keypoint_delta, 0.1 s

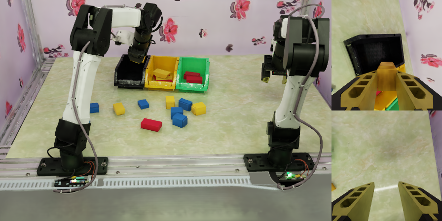R 378 627 1135, 5 93 37, 99 0 -15, 47. L -108 613 1313, -18 79 59, 29 -53 80, 30. Camera 748, 0 55 83, 100 0 0

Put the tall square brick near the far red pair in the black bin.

R500500500496500501504500499 L469501544473492497494488515
